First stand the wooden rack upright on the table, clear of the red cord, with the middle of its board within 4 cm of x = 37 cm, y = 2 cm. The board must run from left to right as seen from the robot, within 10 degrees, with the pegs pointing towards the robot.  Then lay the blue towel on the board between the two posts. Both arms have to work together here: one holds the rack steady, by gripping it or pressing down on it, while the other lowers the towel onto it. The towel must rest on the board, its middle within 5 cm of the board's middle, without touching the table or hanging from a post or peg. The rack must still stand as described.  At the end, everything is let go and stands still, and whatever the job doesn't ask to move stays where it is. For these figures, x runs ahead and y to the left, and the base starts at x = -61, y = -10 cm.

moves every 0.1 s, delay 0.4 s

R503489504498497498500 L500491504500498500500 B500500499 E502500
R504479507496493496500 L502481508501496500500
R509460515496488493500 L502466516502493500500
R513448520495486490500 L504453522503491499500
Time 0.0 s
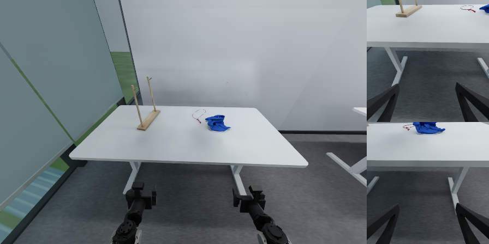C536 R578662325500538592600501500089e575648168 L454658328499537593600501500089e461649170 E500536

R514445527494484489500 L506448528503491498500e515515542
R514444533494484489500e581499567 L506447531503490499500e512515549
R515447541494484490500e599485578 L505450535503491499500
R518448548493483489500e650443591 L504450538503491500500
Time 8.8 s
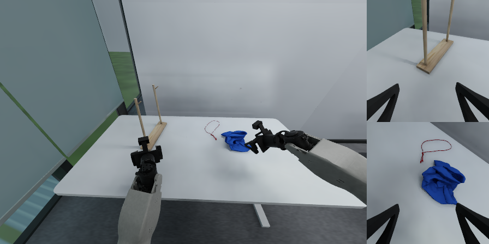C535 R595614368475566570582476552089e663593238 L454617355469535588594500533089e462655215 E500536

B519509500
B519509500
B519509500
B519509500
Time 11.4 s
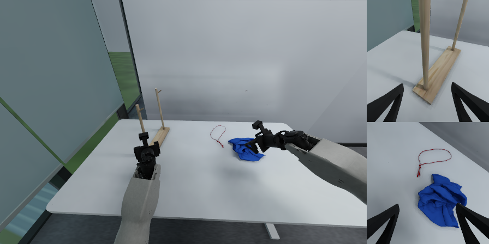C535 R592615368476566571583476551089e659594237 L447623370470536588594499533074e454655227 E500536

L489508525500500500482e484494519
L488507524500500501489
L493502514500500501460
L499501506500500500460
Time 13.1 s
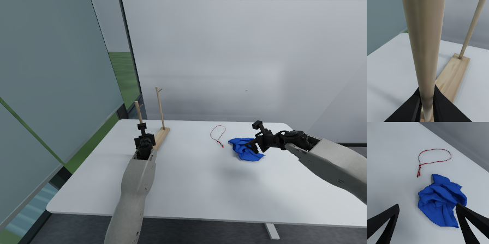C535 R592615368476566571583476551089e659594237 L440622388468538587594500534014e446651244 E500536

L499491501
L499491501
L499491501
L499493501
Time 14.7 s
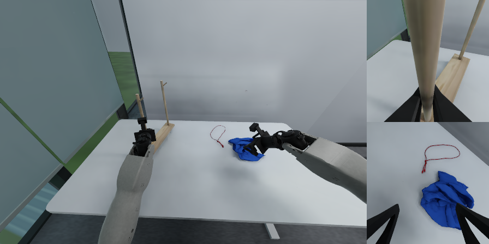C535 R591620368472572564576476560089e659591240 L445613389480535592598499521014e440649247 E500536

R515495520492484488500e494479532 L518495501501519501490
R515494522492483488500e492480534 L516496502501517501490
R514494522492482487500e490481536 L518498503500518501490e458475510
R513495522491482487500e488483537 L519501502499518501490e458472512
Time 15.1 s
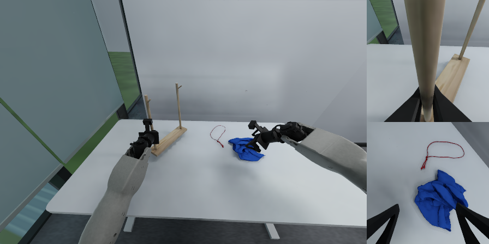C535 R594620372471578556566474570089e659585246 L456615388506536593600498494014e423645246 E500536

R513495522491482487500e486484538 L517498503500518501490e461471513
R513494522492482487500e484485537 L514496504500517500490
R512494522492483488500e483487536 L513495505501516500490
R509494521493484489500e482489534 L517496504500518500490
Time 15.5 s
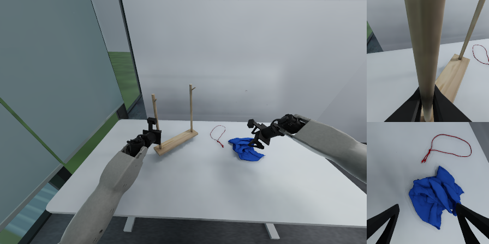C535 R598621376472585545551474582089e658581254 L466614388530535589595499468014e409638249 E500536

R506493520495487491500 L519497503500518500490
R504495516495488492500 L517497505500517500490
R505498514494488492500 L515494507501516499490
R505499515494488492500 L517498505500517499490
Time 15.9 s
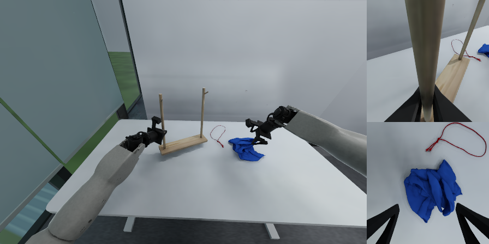C535 R604622382479594526526480594089e653576266 L476614387555535575581500441014e398628255 E500536

R504498515495488493500 L517503505500516499490
R503498514495489493500 L509514506499510500490
R503499512495491494500 L501520506499503499490
R502499510496493495500 L498521505499500499490
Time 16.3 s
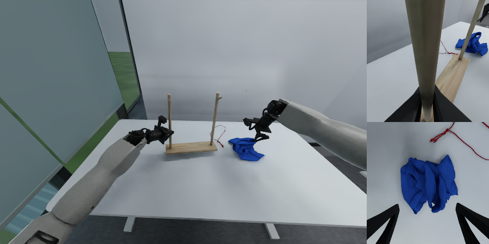C535 R606622386486598516509486599089e647574275 L485614387572535560564499424014e395622261 E500536

R502499509497492495500 L499520501
R503499508497492495500e489488514 L501518500
R503499508497493496500e490487513 L501513500
R501495507498496497500 L500509501
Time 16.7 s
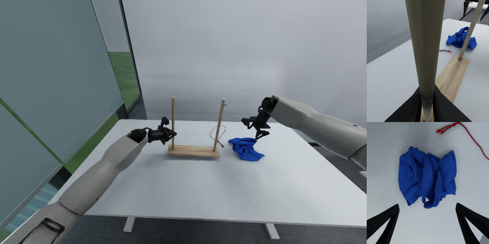C535 R609623391493600506494493600089e641572283 L487619388578535551554501416014e396620266 E500536

R499493506 L500509501
R499497502 L499511501
L499513501
Re502491500 L499515500
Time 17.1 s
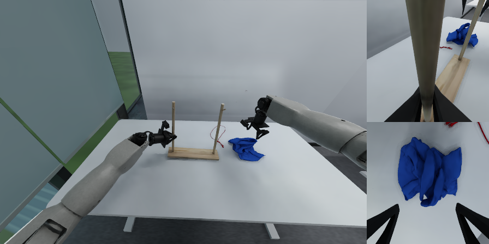C535 R611624393500600500484500599089e638569288 L488624388579535550554501416014e396621264 E500536

Re502490501 L499515500
R500496502 L500512500
R499492504 L500509500
L500506500
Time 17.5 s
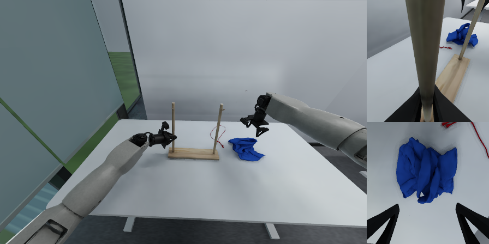C535 R610623394500600501483499599089e637568289 L488625388579534550554501416014e396621264 E500536

R501505498 L499506500
R500505498 L499506500
L499505500
L500504500
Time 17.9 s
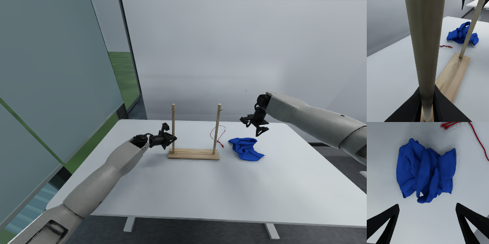C535 R610621395500600501483499599089e637566289 L488627388579534550554501416014e397622264 E500536

L500502500
hold
hold
hold
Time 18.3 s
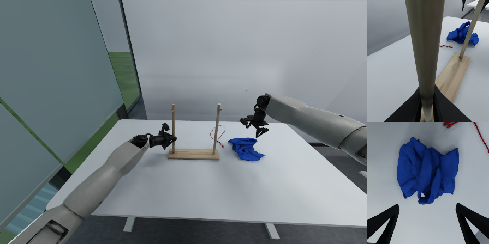C535 R610623394500600500483500599089e637566289 L488628388579534551554500416014e397622264 E500536

R503510502
R505521504
R508532504500502500500
R507541502
R504533501
R502527500
R501525501
R499524502
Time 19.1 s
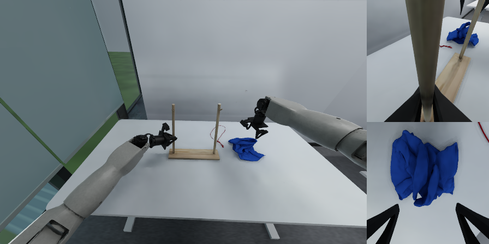C535 R613632396500600502485498599089e636569289 L488628388579534550554500416014e397622264 E500536

R499525500
R499517499499500500460
R499508499499500500460
R499501500500500500460
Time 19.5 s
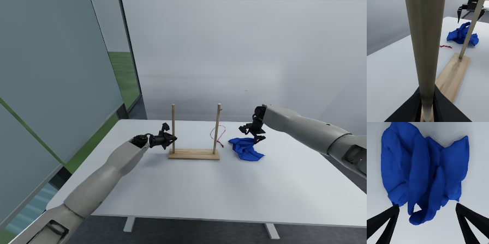C535 R614640397500600502485498599089e634572290 L488628388579534550554500416014e397622264 E500536

R500502499500500500460
R500504497499500500460
R501504497499500500462
R501503498499500500462
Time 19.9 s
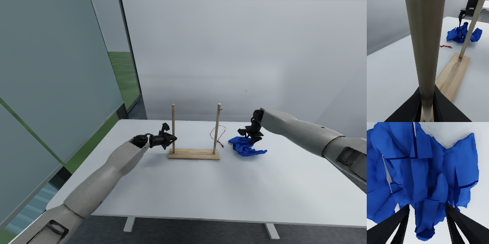C535 R614645397499600502486498599049e633575291 L488628388579534550554499416014e397622264 E500536

R501502498499500500462
R500493498
R500484499
R500472501
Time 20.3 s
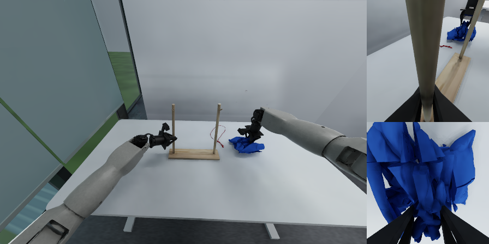C535 R614645397499600502486498599039e633575291 L488628388579534550554499416014e397622264 E500536

R501462504
R502460506
R501463507503501501490
R500477505
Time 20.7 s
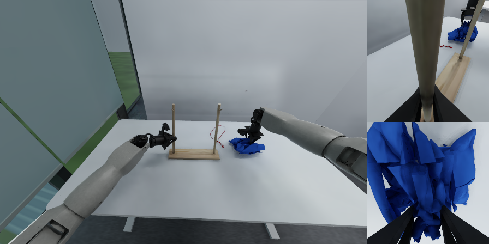C535 R613644395500600499485501599039e633574291 L488628388579534550554499416014e397622264 E500536

R500488504
R500494503
R500495503
R500495503
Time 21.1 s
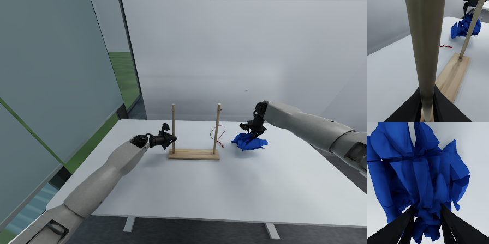C535 R614633396500600500485500599039e635570290 L488628388579534550554499416014e397622264 E500536

R500497502
R500498501
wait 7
R495498489501498500490
R491497479502495499490
R489496469502493499490
R490497465502493499490
R490497463501493499490
R489498463501493499490
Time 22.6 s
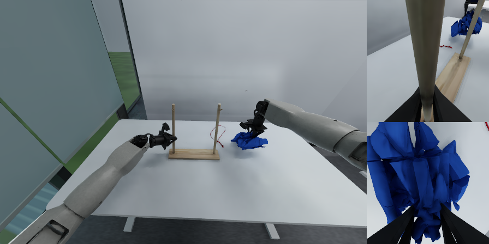C535 R610630393499600502482498598039e638569287 L488628388579534550554499416014e397622264 E500536

R488498464502493499490
R487498464502493499490
R493500475501495499490
R492500476501495499490
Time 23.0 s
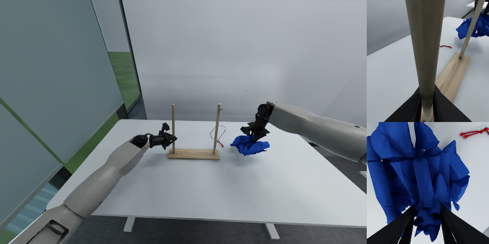C535 R606628382500600505474496596039e646567279 L488628388579534550554499416014e397622264 E500536

R488499473502494499490
R482498464502492500490
R490500476501495500490
R489500479501496499490
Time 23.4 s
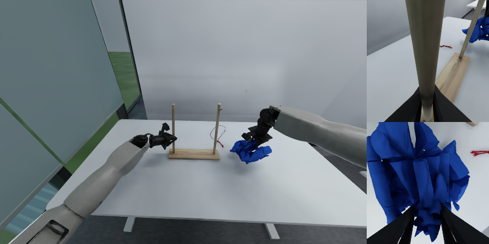C535 R601626371500600507466493594039e652566271 L488628388579534550554499416014e397622264 E500536

R482499477501495499490
R472498470502492499490
R482500480501495499490
R481500484501495499490
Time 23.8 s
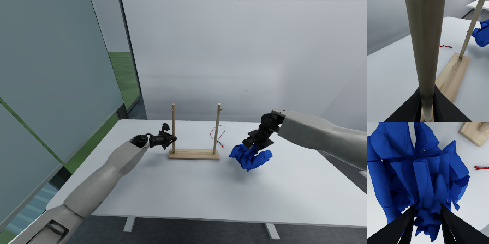C535 R596625361500600510459491591039e656565266 L488628388579534550554499416014e397622264 E500536

R477499485501495499490
R466498480501493499490
R476500486501495500490
R474500491501495500490
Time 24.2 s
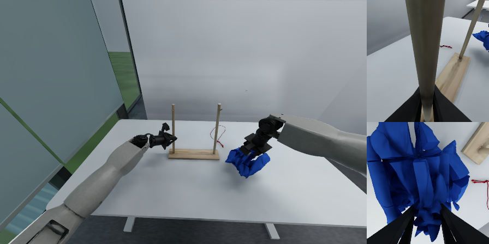C535 R587624353500599512452489587039e657565264 L488628388579534550554499416014e397622264 E500536

R469500493501496499490
R462500492501495499490
R469500492500495500490
R471500496501495500490
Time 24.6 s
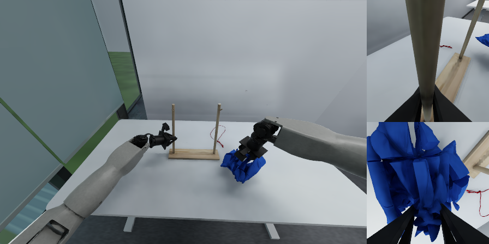C535 R578624347500599514446489584039e656565266 L488628388579534550554499416014e397622264 E500536

R469500499501496499490
R462500500501496499490
R468499499500496499490
R470500500501497499490
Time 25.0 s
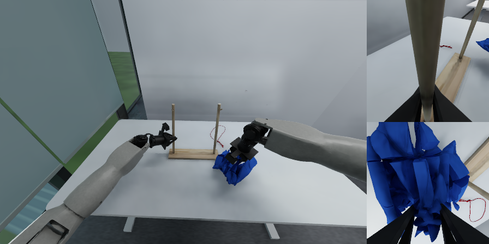C535 R565623345500599516442487580039e651567273 L488628388579534551554499416014e397622264 E500536

R469500501501497499490
R462500502501496499490
R470500500500496500490
R470500501500496500490
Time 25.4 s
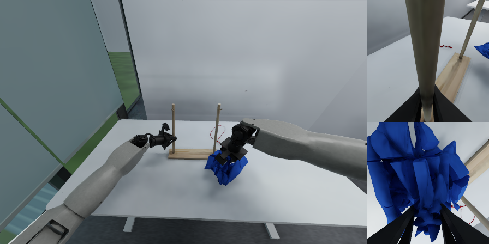C535 R554623345500599517439487578039e646568279 L488628388579535551554499416014e397622264 E500536

R469500503501497499490e477496522
R462500504501497499490e471495526
R469497502501496500490
R471497508501496500490
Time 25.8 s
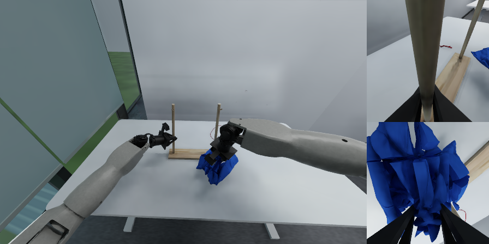C535 R543623346500598518436486575038e638568287 L488628388579534551554499416014e397622264 E500536

R472500516501497499490
R468501520502496499490
R469500523501495499490
R477500529501495499490
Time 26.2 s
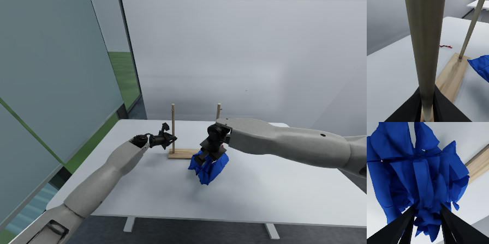C535 R531623347500598518433487573038e630567295 L488628388579534551554499416014e397622264 E500536

R485501530
R491501531501498500490
R495502533500498499490
R498502531500498499490
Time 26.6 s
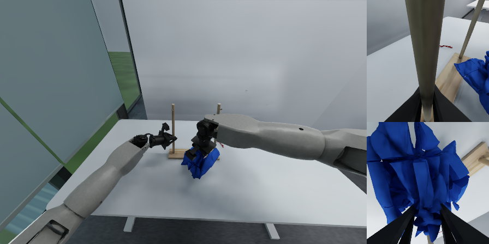C535 R521623356500598520430486570038e621568301 L488628388579534550554499416014e397622264 E500536

R496501532
R496502533501498500490
R496501532
R497507526501498500490
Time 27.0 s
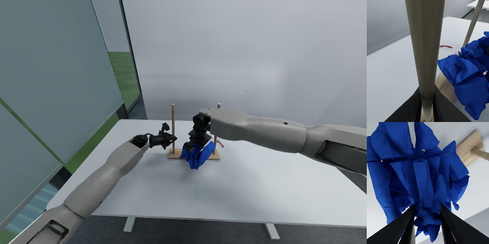C535 R520624369501598520428486568038e614567305 L488628388579534550554499416014e397622264 E500536

R497513524
R498520516
R498524509499499499490
R498518501
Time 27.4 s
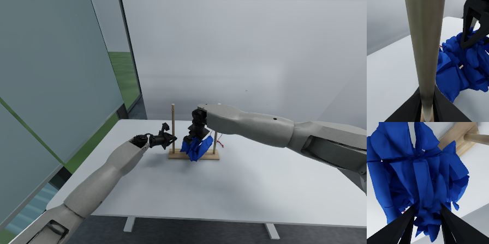C535 R520624383500598521427486566038e608568308 L488628388579534550554499416014e397622264 E500536

R497516499e495516498
R498515499e497517497
R497516498
R499516496
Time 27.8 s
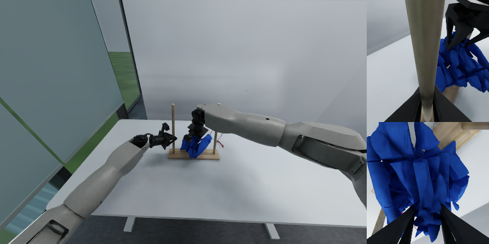C535 R520630388500598522426486566038e605570309 L488628388579534550554499416014e397622264 E500536

R498512497
R498509499
R498509500
R498510499
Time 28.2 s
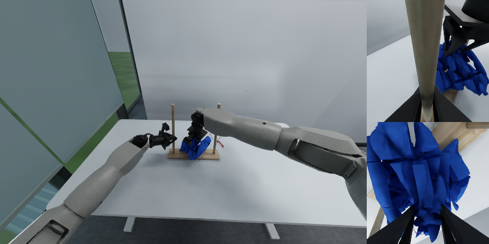C535 R520634388500598522426486566038e604574308 L488628388579534550554499416014e397622264 E500536

R498510499
R498509498
R498507498
R499504498e499507498
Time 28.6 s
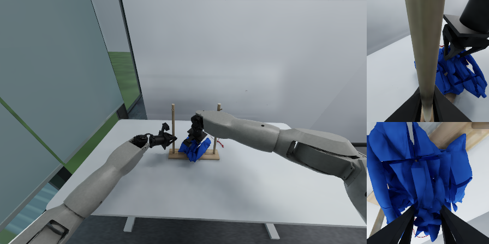C535 R520637388500598522426486566038e603575308 L488628388579534550554499416014e397622264 E500536

R498504498
R499506497
R499504497
R499503498
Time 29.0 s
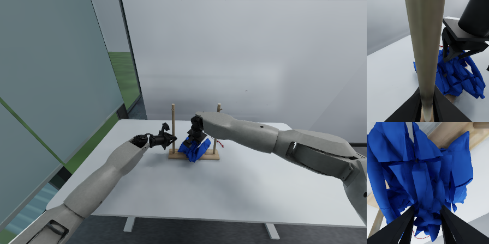C535 R520639388500598522426485566038e603576308 L488628388579534550554499416014e397622264 E500536

R499502498
R499502498
R499502498
hold
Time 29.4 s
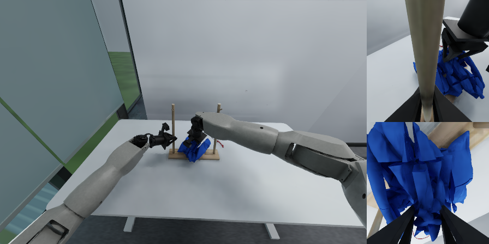C535 R519639388500598522426485565038e603578308 L488628388579534550554499416014e397622264 E500536

hold
R500500500500500500540
R500500500500500500540
R500500500500500500540
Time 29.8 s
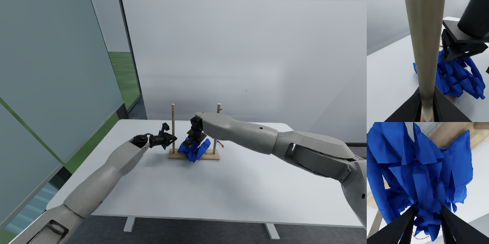C535 R519639388500598522426485565038e603578308 L488628388579534550554499416014e397622264 E500536

R500499501501500500528
R500498501501500500513
R500498501500500500506
R500498501
